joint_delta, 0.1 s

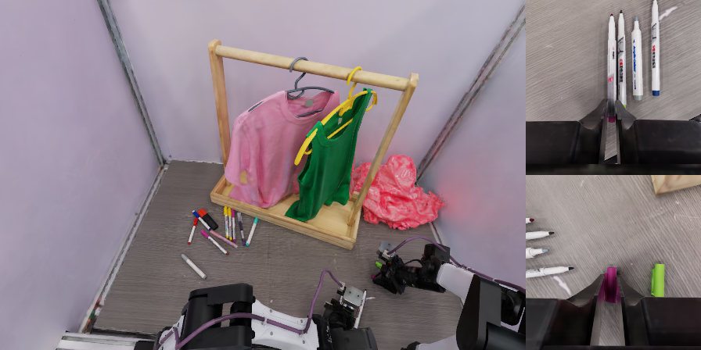R joints -22 87 36 -27 -48 -74, 262 -295 22, 39 64 -66, 85 -52 0, 13. L joints -86 117 73 -14 -41 -49, 124 -143 32, 68 -35 -65, -43 -90 4, 9. Camera -104 59 864, 68 4 -73, 7 -100 1

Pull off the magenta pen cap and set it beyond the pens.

R492515498515487507487 L502512495496488499491
